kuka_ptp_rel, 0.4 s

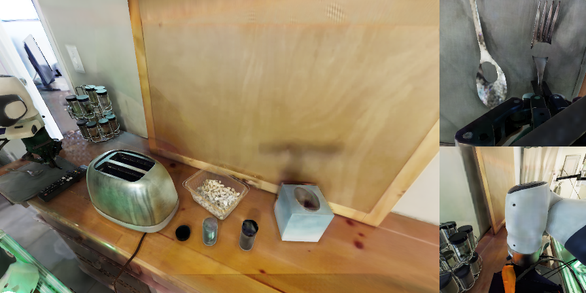R joints 9 -5 35 -153 8 147 120, 308 280 22, 0 0 -100, 99 13 0, 4. Camera 86 -565 546, 75 34 -57, 45 -89 5

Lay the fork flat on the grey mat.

PTP_REL {A1 -0.32, A2 0.15, A3 0.33, A4 0.10, A5 -0.11, A6 0.05, A7 0.09}
GRIP(0.0)
